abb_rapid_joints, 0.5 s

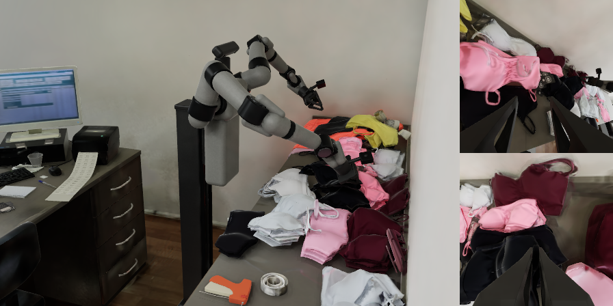R joints -70 31 -84 -81 111 16 4, 566 -5 150, 44 57 -69, 37 -82 -44, 9. L joints -30 118 -65 -80 114 12 -74, 299 588 266, 81 -40 -44, -1 -75 66, 45. Torso joints 699. Base. Camera 745 -1674 849, -36 87 -34, 93 38 0
T_ROB_R: MoveAbsJ [-69.7,31.2,-84.2,-81.2,110.8,16.5,3.6], vmax, fine, tool0;
T_ROB_R: g_MoveTo 8.7;
T_ROB_L: MoveAbsJ [-29.6,117.9,-65.3,-80.2,114.4,12.0,-74.5], vmax, fine, tool0;
T_ROB_L: g_MoveTo 44.6;
Set_torso [699.0];
Set_base [0.0,0.0,0.0];

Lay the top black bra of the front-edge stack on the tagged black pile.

T_ROB_R: MoveAbsJ [-63.1,29.5,-85.0,-76.1,108.3,11.8,1.8], vmax, fine, tool0;
T_ROB_R: g_MoveTo 0.0;
T_ROB_L: g_MoveTo 45.1;
